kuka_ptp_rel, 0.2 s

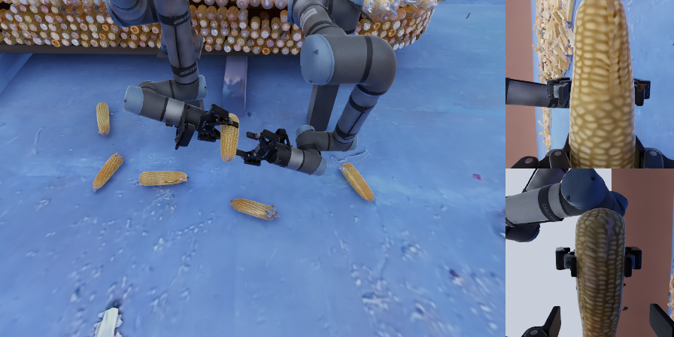R joints -269 -173 -108 8 -26 183, -456 59 367, -5 90 43, -2 43 -90, 88. L joints 105 -143 -130 27 151 26, -418 85 380, 4 -90 -44, -2 44 -90, 56. Camera -1083 25 1047, 61 -1 -79, 0 -100 1

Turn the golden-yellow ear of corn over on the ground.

L: PTP_REL {A1 -0.16, A2 0.15, A3 -0.06, A4 -0.40, A5 0.04, A6 -0.34}
L: GRIP(14.8)
